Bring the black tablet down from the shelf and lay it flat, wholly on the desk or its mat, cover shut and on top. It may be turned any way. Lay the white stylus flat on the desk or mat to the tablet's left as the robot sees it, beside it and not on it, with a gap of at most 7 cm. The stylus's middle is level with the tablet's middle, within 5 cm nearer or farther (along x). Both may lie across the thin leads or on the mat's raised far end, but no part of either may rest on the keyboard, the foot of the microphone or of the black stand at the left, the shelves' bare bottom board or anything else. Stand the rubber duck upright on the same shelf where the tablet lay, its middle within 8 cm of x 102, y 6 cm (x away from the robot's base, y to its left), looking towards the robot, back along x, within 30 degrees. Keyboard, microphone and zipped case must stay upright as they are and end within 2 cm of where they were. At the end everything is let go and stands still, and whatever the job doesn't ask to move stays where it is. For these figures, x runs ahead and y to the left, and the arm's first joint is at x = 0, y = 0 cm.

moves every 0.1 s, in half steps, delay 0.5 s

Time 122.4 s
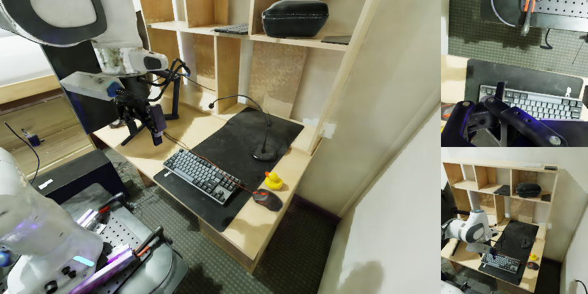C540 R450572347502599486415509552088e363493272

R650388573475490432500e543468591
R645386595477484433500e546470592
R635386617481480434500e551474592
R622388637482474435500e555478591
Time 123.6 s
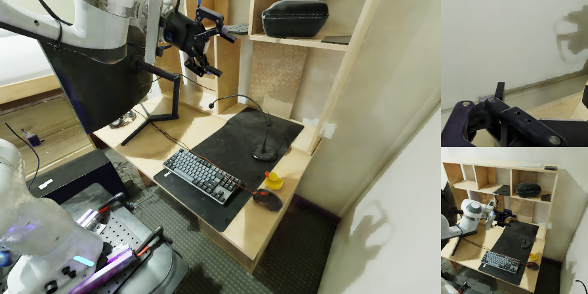C540 R504531377586543473462590522088e375482301

R495490697502444477500e576510560
R488498686502444482500e576514556
R480506675501444485500e575516553
R473510664501446490500e572518548
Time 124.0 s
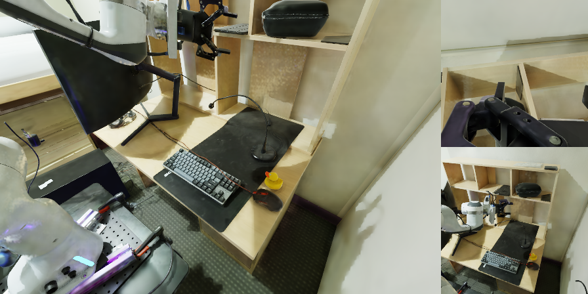C540 R510521410599517501483598509088e384482312

R467514651501450492500e569520545
R465516636500452494500e568522541
R469518620501456498500e567522534
R475516603500458500500e566522529
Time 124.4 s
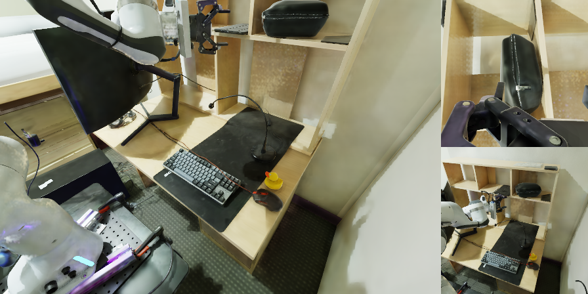C540 R507520438595504530494600504088e393483320

R479514590500462500500e561522525
R481512578500466500500e558522522
R483512568501470503500e552522520
R484510558501474503500e547520516
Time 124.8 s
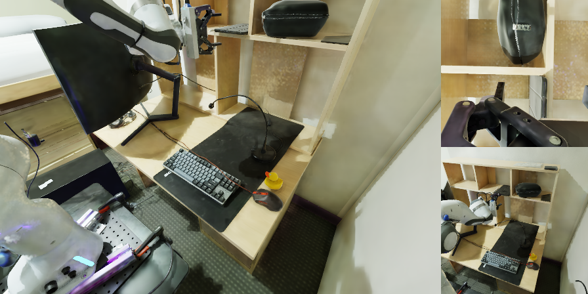C540 R499524459584500554499600501088e400485326

R490506547501478503500e542518514
R493502538501482503500e535516510
R496498528501486503500e529512508
R501496522501490503500e523510506
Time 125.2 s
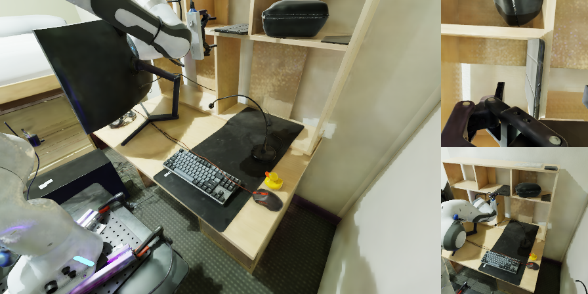C540 R494527471573500569501600499088e407487329

R503494516501492503500e518508504
R504492512501494503500
R504492508
R504492508
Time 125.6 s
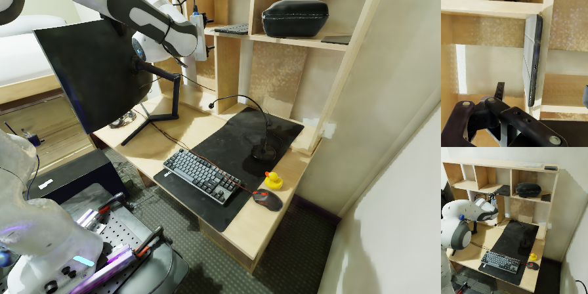C540 R492530477565500576501600499088e412489331

R504492506
R504494506
R505496504
hold
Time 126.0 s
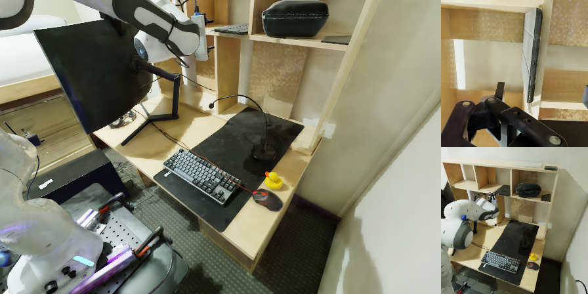C540 R491530478563501577501600498088e413490331

hold
hold
hold
hold
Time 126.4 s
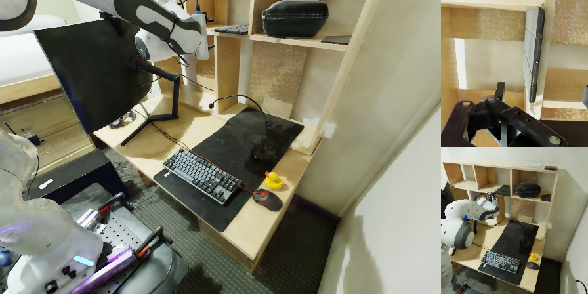C540 R492529479562501578500600499088e414490331

hold
hold
R502500501500502500494
R503500503500502500494
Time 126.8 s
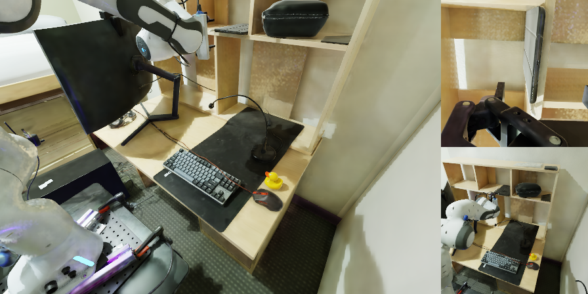C540 R492529480562501579500600499088e415491332

R507500509500502500490
R512502513500502500495
R514504515
R513506517498502499494
R514506520498502499494
R512504519
R512504521497502497495
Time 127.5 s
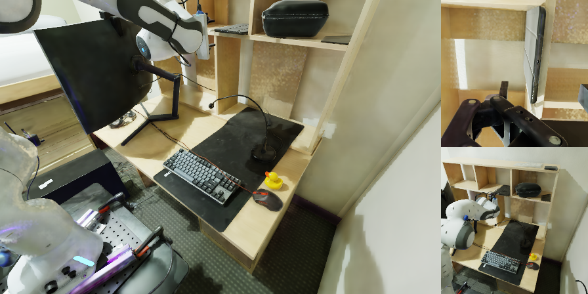C540 R492529480562501579500600499079e415491332

R514506522497502497495
R512506519
R514506520496502499494
R514506520497502497494e528518510
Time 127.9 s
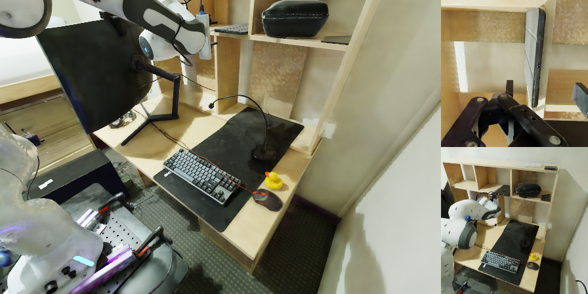C540 R494529481562500578499600501070e417492333

R514506520e528518510
R514506520494502498495
R517506519496502499495
R516506516
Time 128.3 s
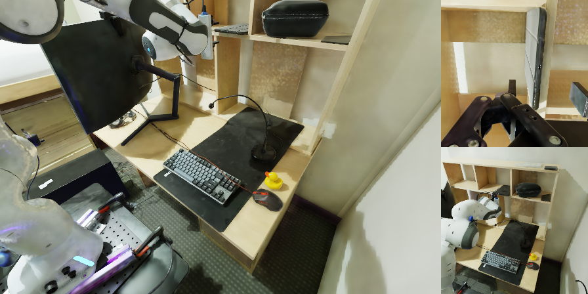C540 R496529483562500578498600501064e419494334

R515506518496502499494
R514506520496502499494
R512506519
R512506521496502499495
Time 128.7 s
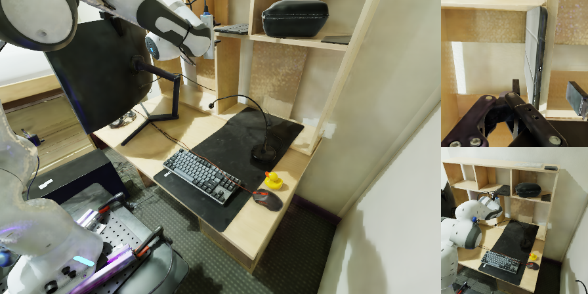C540 R497529485562500579499600501058e422495335

R509508522496502499495
R509506522
R509508524494502498494
R511508523494502498494
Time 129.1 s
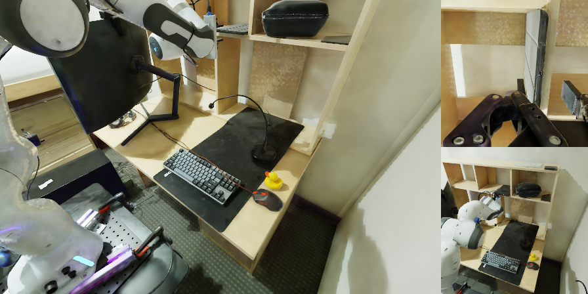C540 R500530486562500578499600501048e425497336

R509508522494504498495
R512508521496504499495
R511508523496504499495e522524516
R512508521496502499495e521522514
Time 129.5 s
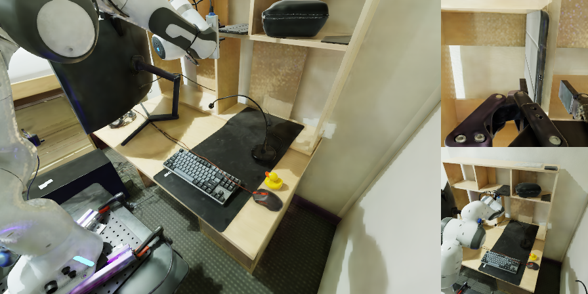C540 R501530488562500578499600501042e427499337

R514508522
R514508522
R512506521
R509506522
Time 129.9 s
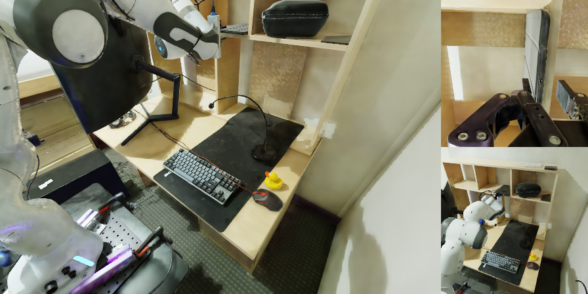C540 R503530490562500578499600501034e429501339

R508504526
R506504525
R506506525
R508506526
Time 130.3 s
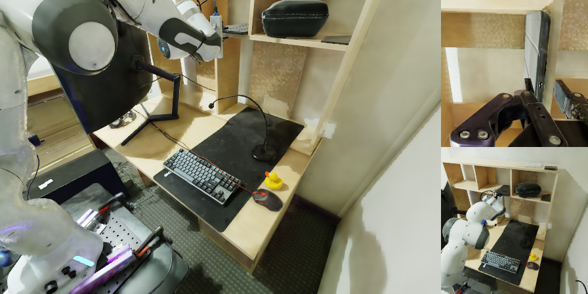C540 R505530492562500578499600501031e431503340

R506506525
R508506526494502498500
R508506526494502498500
R507506523494502498500
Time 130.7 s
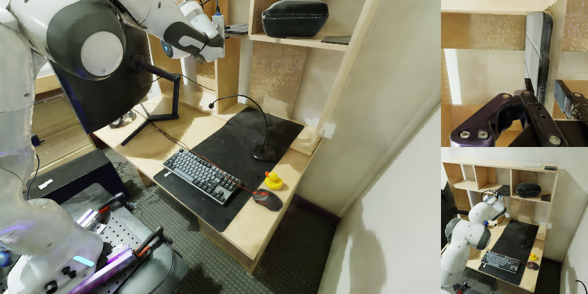C540 R507530494562500578499600501031e433506341

R505506523
R505506521
R504506520
R504506520
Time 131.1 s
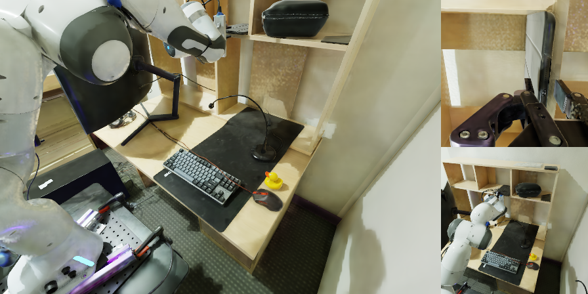C540 R508530496562500578499600501031e434508343

R503506522
R503506522
R503506522
R503506522
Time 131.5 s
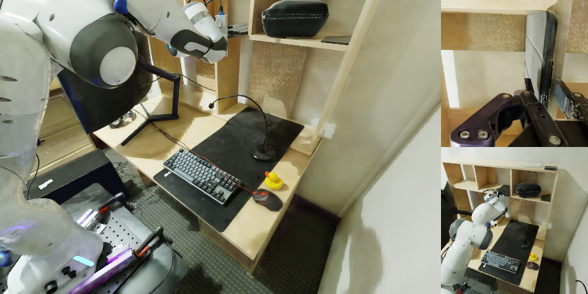C540 R510530497562500578499600501031e435510345

R503506522
R505506523
R500500500500500500500
hold
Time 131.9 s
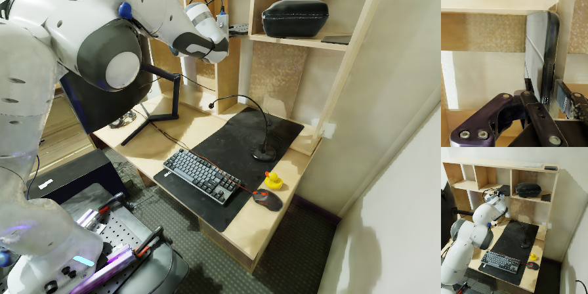C540 R511530499563500578499600501031e436512346

hold
hold
hold
R496500501
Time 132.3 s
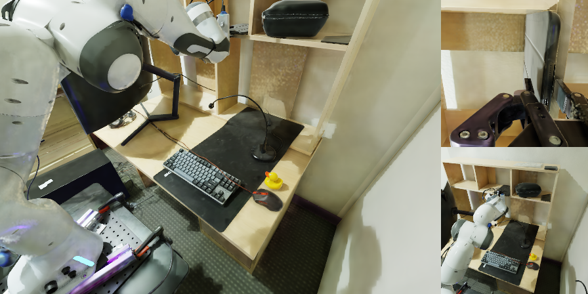C540 R511530499562501579498600500031e436512346

R496500501500500500468
R496500501500500500468
R496500501500500500471
R495498496501500498481
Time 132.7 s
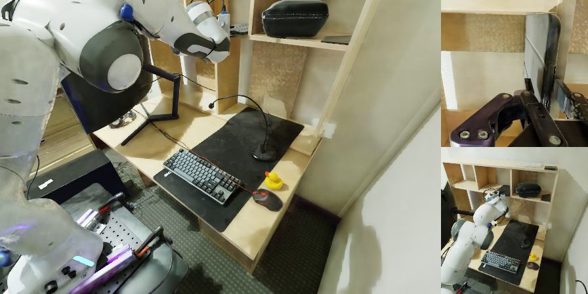C540 R512530499562501579498600500031e437512346

R495498496501500498486
R495498496501502498486
R495498496500502500486
R495498496
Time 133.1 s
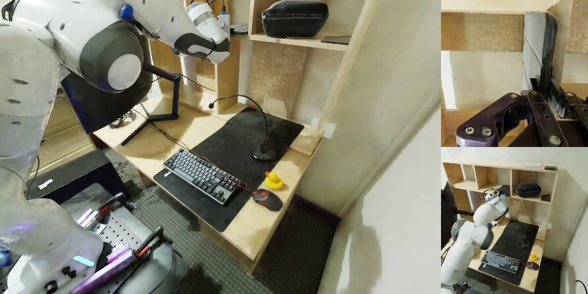C540 R511531498562502579498600500016e437512346

R495500496
R495500496
R495500496
R495500496
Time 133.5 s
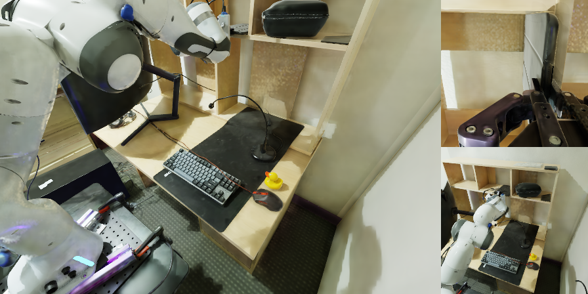C540 R511531498561501579498600500014e437512346

R495500496
R495500496
R495500496
R497500497
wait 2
R498492493499500497490
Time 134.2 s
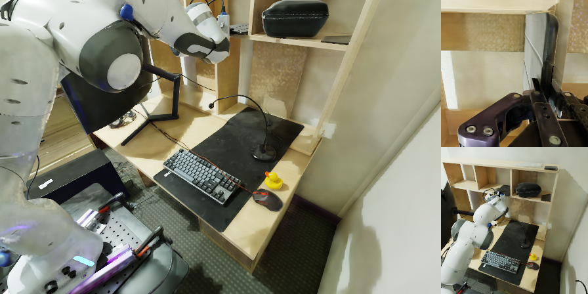C540 R511531499562501579498600500014e436512346

R493486489
R478472473500502494490
R466458458501502492490
R451456441501502492490
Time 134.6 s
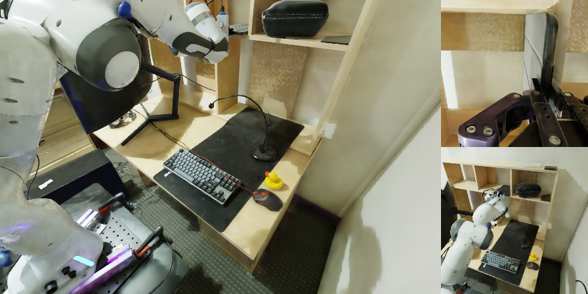C540 R510531498562501578498600500014e436511346

R440454428503502492490
R435456420505502493490
R432458415505502493490
R430460414505502491490
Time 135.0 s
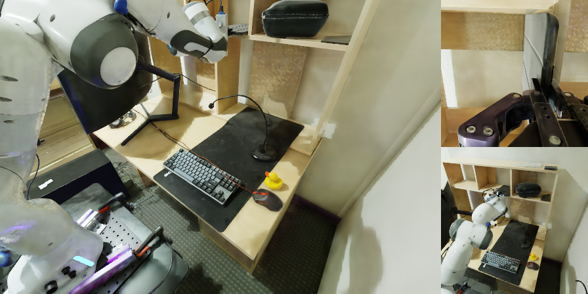C540 R509531497562502578498600499014e435509344

R428460414505502491490
R443460432505500491490
R443458434505500491490
R441456431507500492490
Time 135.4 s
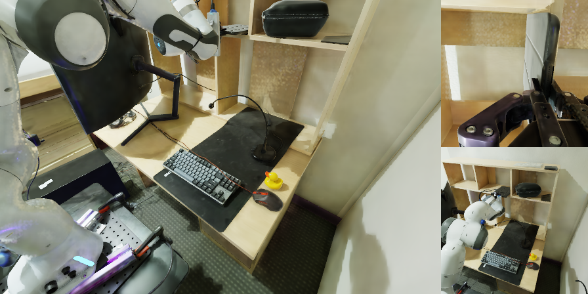C540 R501529488562503578498600498014e428500337

R436456429507500492490
R446454443507498492490
R440452441508498490490
R437450438507498492490
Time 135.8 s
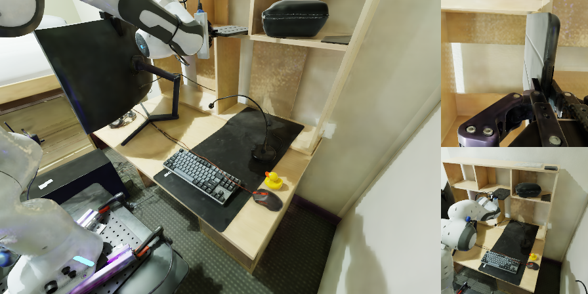C540 R492529477563503577498600497014e415490329

R432448434507498492490
R442446448507498492490
R436454446505496493490
R432460447504496495490
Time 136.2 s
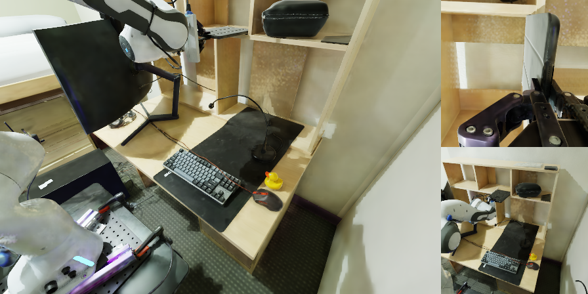C540 R485529467564503577498600497014e400485325

R429466450503494497490
R431486466497496501490
R436492482497496501490
R442498497497496503490e480500472
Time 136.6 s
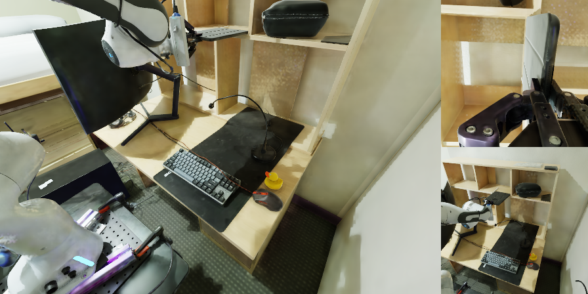C540 R478530457565503576499600498014e384483322

R449508508495496507490e502498477
R455516514494496506490
R461522520490496505490
R473504529493496502490
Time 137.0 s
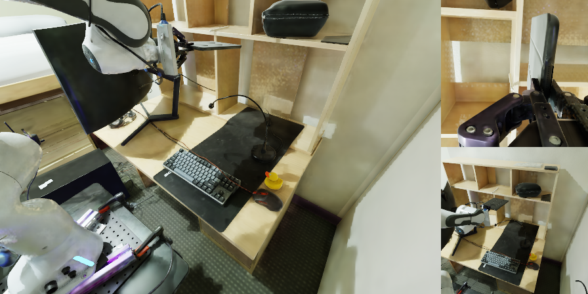C540 R469537447565509576495600492014e372484318

R471506534493496502490
R468512538492494504490e532494507
R466524537490494505490e535494510
R474510540492494504490
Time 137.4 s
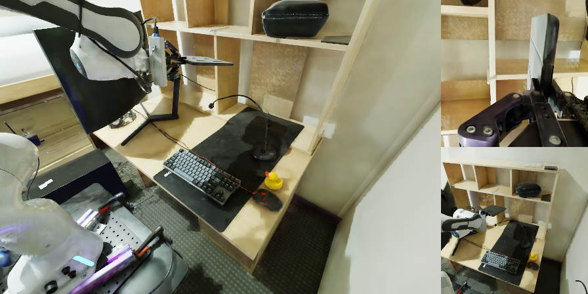C540 R462548443564520574487598485014e369484315

R474514540492494504490
R471516541492494506490
R465526541489494507490
R470512543492492504490
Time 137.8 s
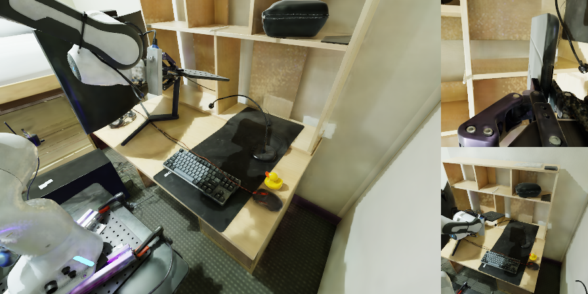C540 R458559441564530571480595478014e370484316

R472516543492492504490
R474520544490494505490
R470530543489494507490
R476514545492492506490
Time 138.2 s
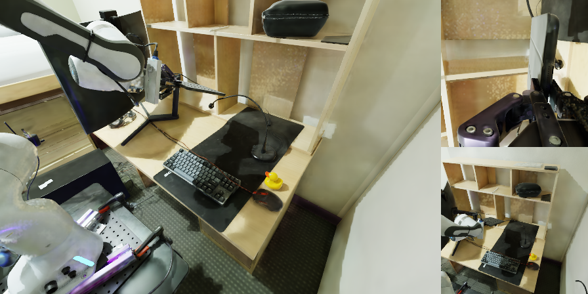C540 R454570439562540568473592471014e373483317

R484520554494492504490
R491526563497492503490
R495526568497492501490
R507534579500492500490
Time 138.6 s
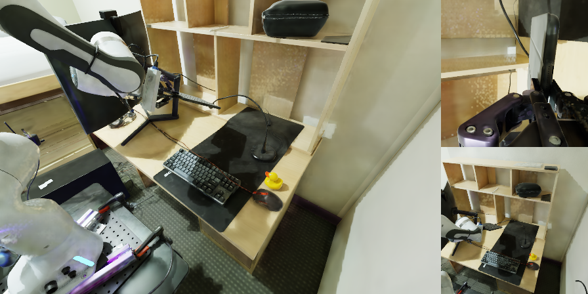C540 R449581438560549564467587464014e376483320

R518538589504492499490
R523532593507492498490
R528534601509492499490
R530534610510490497490
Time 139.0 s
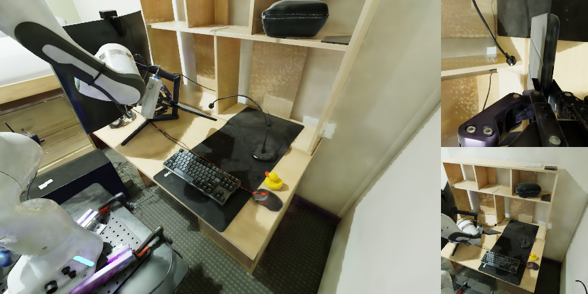C540 R446591437557556560463583458014e383483322

R528526614512488496490
R528530614511488498490
R526534613510488497490
R523526605510490495490
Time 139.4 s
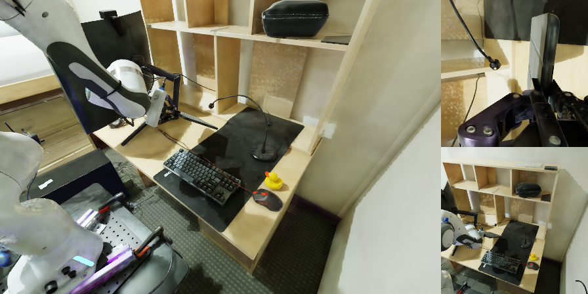C540 R448603438557559557461581456014e398485326

R519520598510490495490
R512508587510490495490
R504510573510490497490
R498508561508490496490
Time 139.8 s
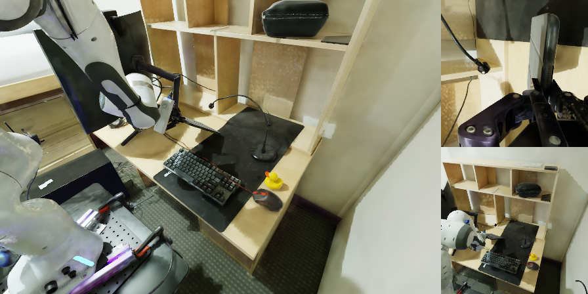C540 R452614443557559557461580455014e415490330

R494508553507492498490
R491516545507492498519
R486522540506492500519
R482536534506492500523
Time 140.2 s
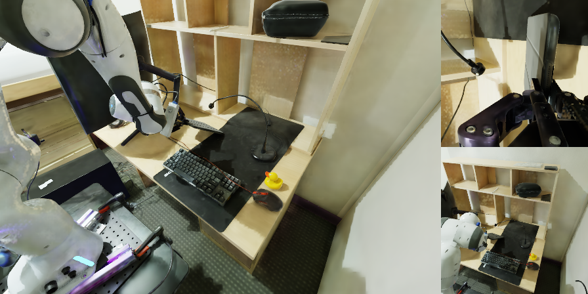C540 R454620447557558558462581456014e424496334

R479544529509494499515
R479548531511494499506
R479552531511496499500
R480552533511496499500
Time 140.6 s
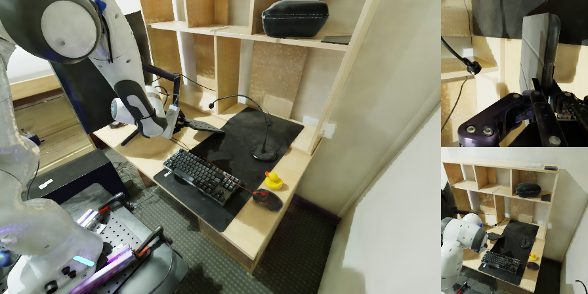C540 R454623448557558559463582456018e427499336

R481552536511496499500
R484550539511494499500
R486550542511494499500
R486540540510494501500
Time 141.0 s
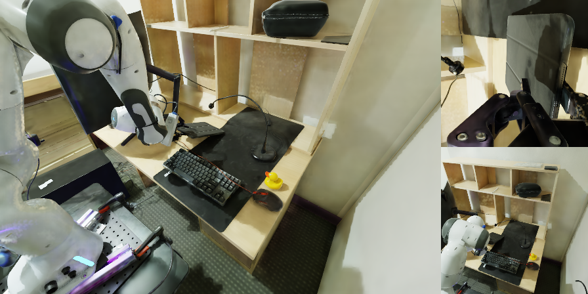C540 R452632445557558558463581454038e431503338

R484530539508496503500
R478516533505496504500
R475502529504494506500
R478494533505494504500
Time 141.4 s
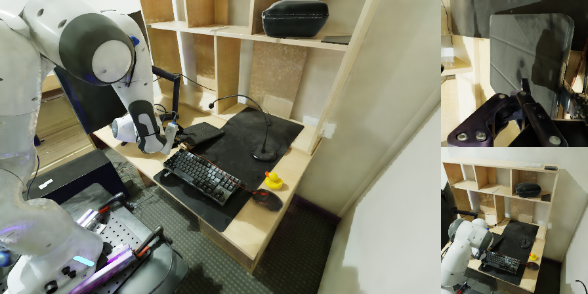C540 R450642442557558558463581455038e436508341

R476490528502496505500e485494512
R476486526502496505500e482490511
R473486522502496507500
R473486518502496507500
